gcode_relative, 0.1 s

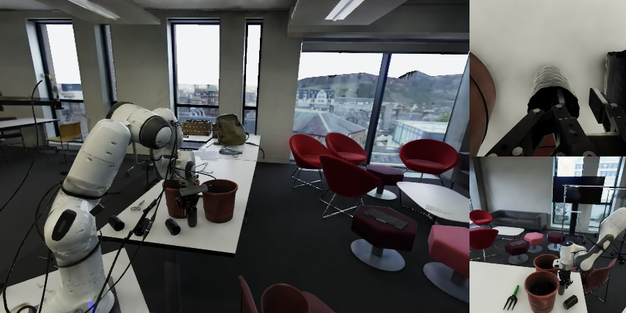R 481 306 95, -1 -2 -100, -100 7 1, 31. Camera 38 -740 735, 56 78 -28, 82 -57 3

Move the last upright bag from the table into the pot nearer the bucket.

G91 G1 X0.0 Y0.3 Z1.9 A0.0 B0.0 C0.0 S0.3
